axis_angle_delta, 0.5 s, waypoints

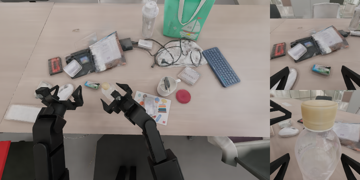R 438 58 136, 62 74 -25, 77 -64 0, 99. L 444 234 180, 94 0 -35, 0 -100 1, 99. Camera 304 -64 625, 29 1 -96, 1 -100 -1

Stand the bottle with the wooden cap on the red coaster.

right position: 0.6 0.4 0.0; rotation: -0.34 0.20 0.92 0.6; gripper: 7.5
left gripper: 9.9
